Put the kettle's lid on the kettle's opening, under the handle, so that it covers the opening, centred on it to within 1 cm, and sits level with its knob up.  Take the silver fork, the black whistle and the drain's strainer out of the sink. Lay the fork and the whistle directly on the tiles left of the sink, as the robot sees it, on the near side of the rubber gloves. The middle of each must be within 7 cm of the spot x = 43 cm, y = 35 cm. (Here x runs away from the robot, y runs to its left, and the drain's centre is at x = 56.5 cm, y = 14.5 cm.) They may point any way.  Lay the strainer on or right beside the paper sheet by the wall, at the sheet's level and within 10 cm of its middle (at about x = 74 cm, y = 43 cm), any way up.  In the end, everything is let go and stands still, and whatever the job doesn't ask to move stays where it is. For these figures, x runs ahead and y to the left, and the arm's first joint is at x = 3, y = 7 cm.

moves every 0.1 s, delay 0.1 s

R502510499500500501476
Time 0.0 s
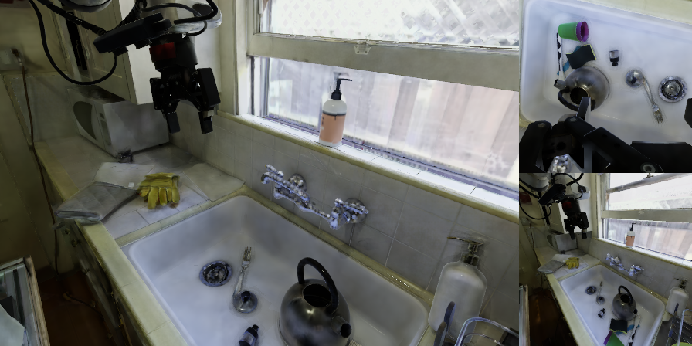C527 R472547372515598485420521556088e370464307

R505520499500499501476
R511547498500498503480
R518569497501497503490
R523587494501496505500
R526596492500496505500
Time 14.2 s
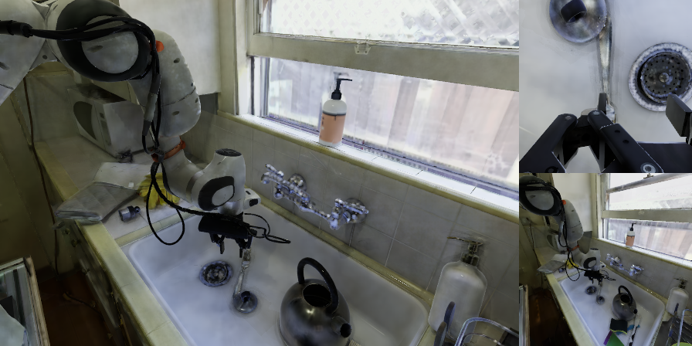C527 R485664418500600501402500520060e439506367

R511518511503497499500
R506512510503498499500
R504510508
R504510505
R504510504
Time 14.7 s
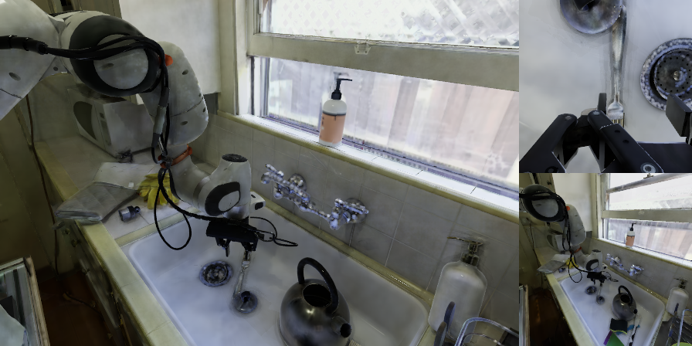C527 R487666421500600502402500517060e442510367

R503510503
R503508502
R502505501
R501501501
hold
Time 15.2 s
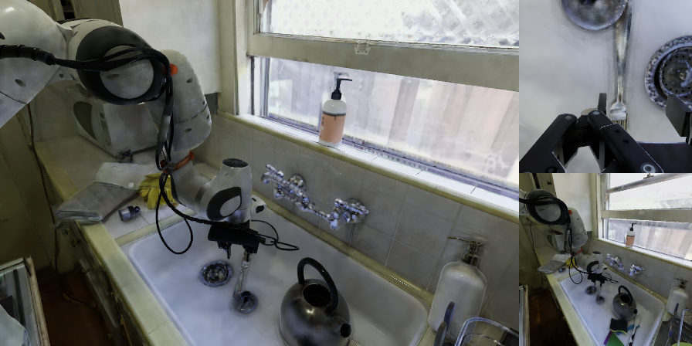C527 R488669421501600504401500517060e443513367

R499498501
R499498500
R499498499
R499498498
R499498498
R499498498
R499498498
R499498498
R501508501499500500468
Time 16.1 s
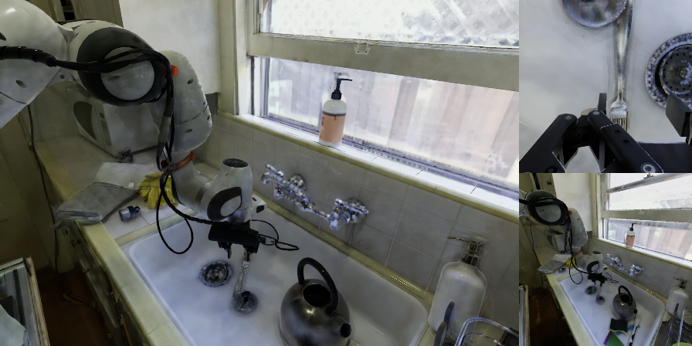C527 R488669422501600504401500517060e443513367

R503518503499500500468
R506534506499500500472
R510549510499500500482
R510549510499500500492
R510545509
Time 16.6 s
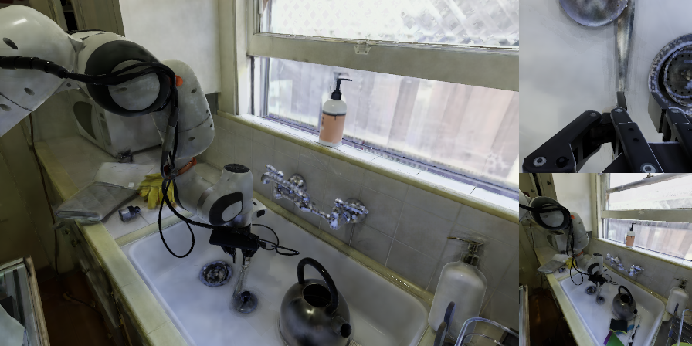C527 R488677423500600504401499517028e445519368

R508536507
R508528506
R507519505
R506513504
R505509503
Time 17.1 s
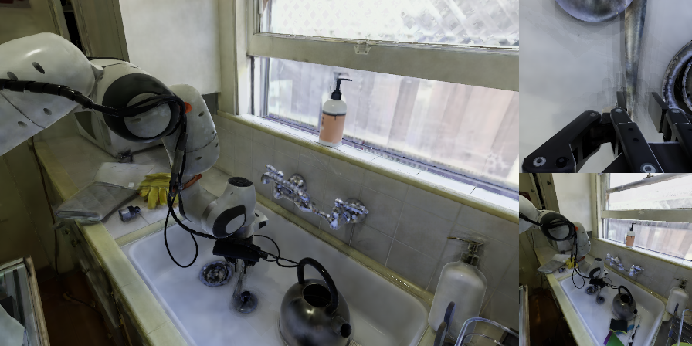C527 R489685424499600504402499518028e446528370

R504507502
R503506502
R501504501
R500502500
hold
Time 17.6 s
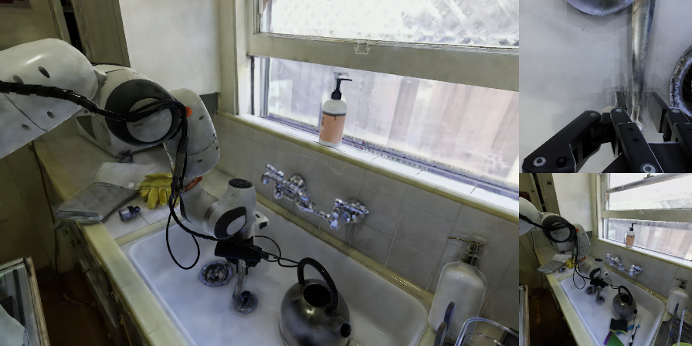C527 R490687425501600503401500517028e446530371

hold
hold
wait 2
R499499499500500500472
R499499499500500500472
R499499499500500500476
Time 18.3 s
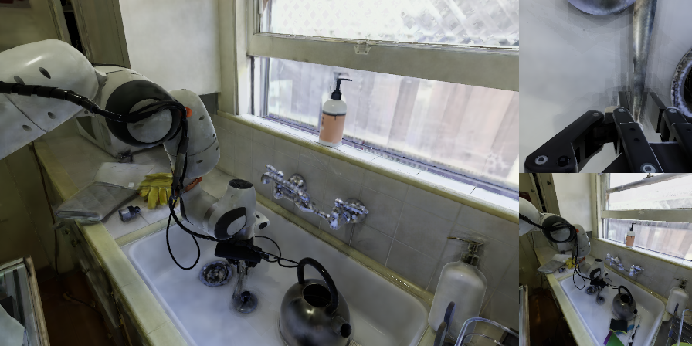C527 R491687425501600503401500517014e446531371

R499499499500500500486
R499499499500500500491
R499499499500500500492
R499499499500500500492
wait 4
R493496504
R486494508
R481477507
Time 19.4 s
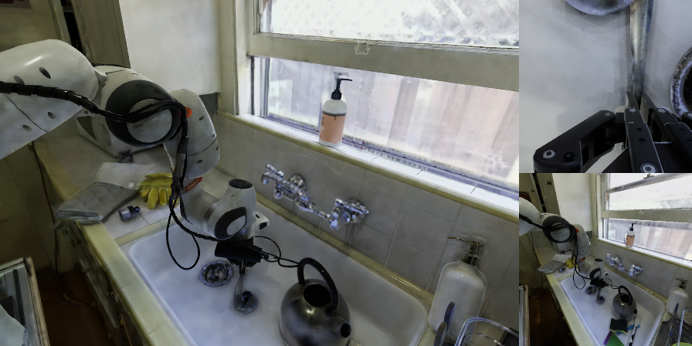C527 R490687425501600503401500516008e446529371

R479461505
R475436501500504500492
R471417496500506500492
R459407495500512500492
R447404494500517501492
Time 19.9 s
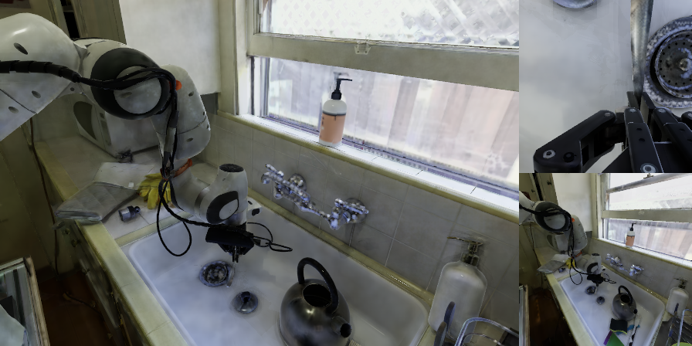C527 R483670428502600504402501519008e439514371

R435407495500521502492
R429411495499523502492
R421422497499524502492
R416432499499525502492
R409449503499525501492
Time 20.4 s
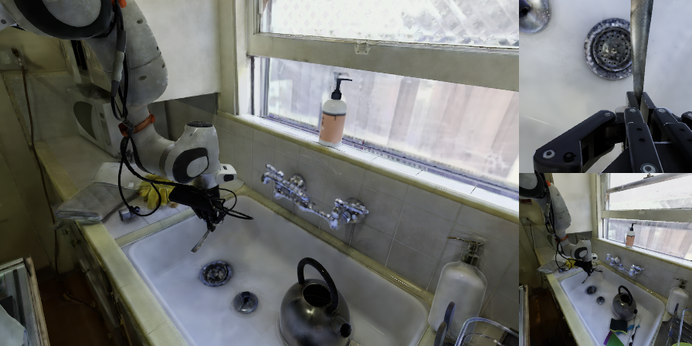C527 R460641430502600504410500544008e421489366

R406463506498524501492
R405473508499524501492
R406478511499524501492
R423495514499520501492
R439510517500515501492
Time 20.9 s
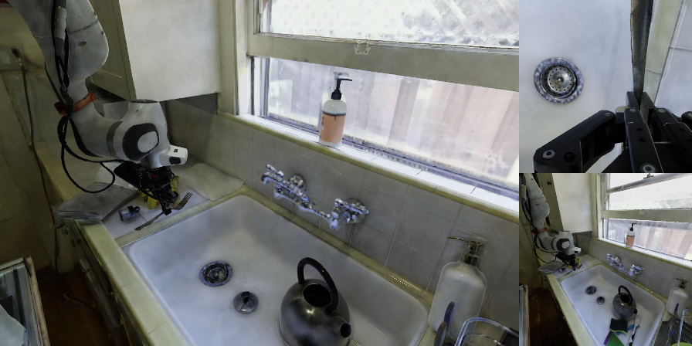C527 R427632434503600503424500565008e403478365

R465521514500510501492
R485527513500506500492
R499527512501504500492
R504525513501503500492
R504518514
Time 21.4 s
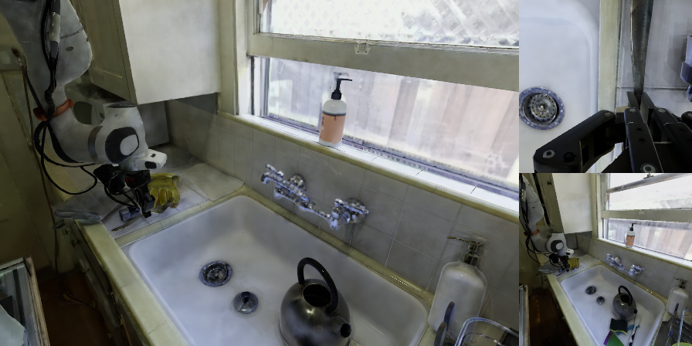C527 R413638435502600501430501571008e398480369

R503511515
R502506515
R502503514
R502503513
R502503513
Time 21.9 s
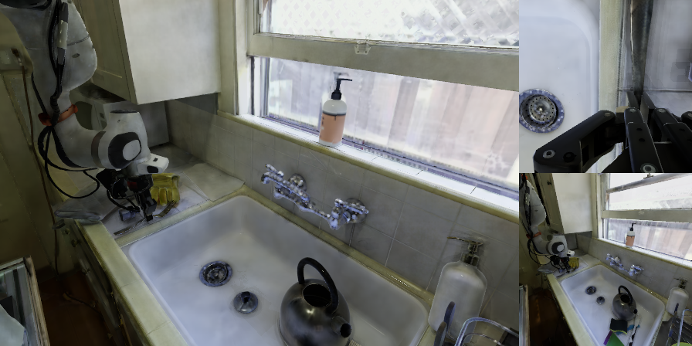C527 R414641435502600501430501572008e398482372

R501503511
R500503508
R499503504
R499502501
hold
